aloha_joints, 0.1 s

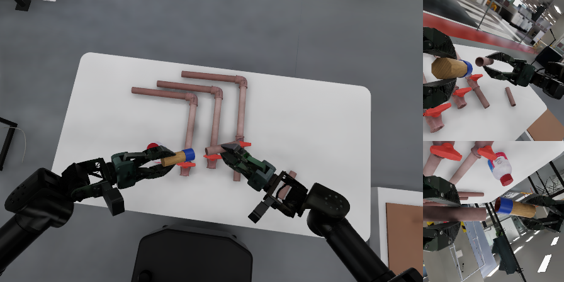R joints -52 -55 82 -87 11 -30 -14, 501 -60 193, 49 87 -10, 41 -13 90, 25. L joints -12 58 -25 -119 -1 -4 -38, 445 84 224, 40 -80 -45, -72 3 -69, 32. Camera 358 -42 964, 20 3 -98, 14 -99 0
[-0.211, 1.013, -0.440, -2.070, -0.019, -0.074, -0.667, 0.33, -0.912, -0.962, 1.432, -1.513, 0.192, -0.532, -0.242, 0.26]

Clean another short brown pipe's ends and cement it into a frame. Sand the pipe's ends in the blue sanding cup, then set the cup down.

[-0.324, 1.061, -0.436, -2.128, 0.014, 0.080, -0.848, 0.00, -0.862, -0.909, 1.432, -1.535, 0.072, -0.475, -0.262, 0.00]
